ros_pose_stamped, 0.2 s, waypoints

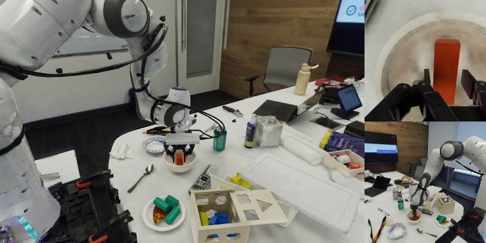R 546 196 36, -1 0 -100, -89 45 1, 46. Camera 137 -514 651, 46 76 -45, 86 -51 0
pose: {position: {x: 0.5461, y: 0.1964, z: 0.0355}, orientation: {x: 0.524, y: -0.852, z: -0.003, w: 0.004}}
gripper: {position: 0.0463}

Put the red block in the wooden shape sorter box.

pose: {position: {x: 0.5503, y: 0.1978, z: 0.0343}, orientation: {x: 0.523, y: -0.852, z: 0.000, w: -0.002}}
gripper: {position: 0.0060}
